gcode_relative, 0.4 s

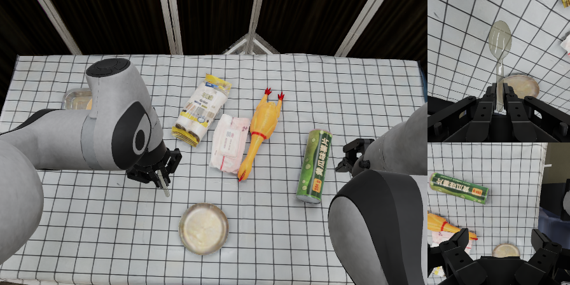R 332 -240 317, -1 1 -100, -100 0 1, 85. L 390 116 137, -31 -15 -94, 42 -91 0, 9. Camera 217 -5 835, 37 0 -93, 3 -100 1

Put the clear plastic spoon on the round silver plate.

T2 G91 G1 X-39.3 Y-38.2 Z-13.8 A2.1 B-4.2 C0.2 S0.0
